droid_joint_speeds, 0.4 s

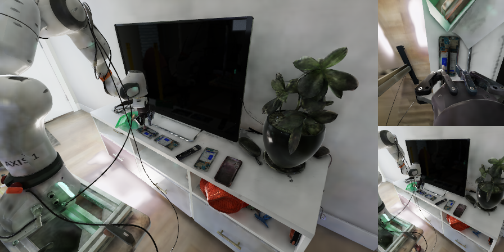R joints 27 45 -12 -114 28 158 96, 565 133 63, 2 5 -100, 97 -23 1, 39. Camera -95 -589 631, 72 44 -54, 48 -87 -8

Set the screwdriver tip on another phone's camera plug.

[0.02, 0.01, -0.01, 0.00, 0.01, 0.00, -0.01, 0.55]
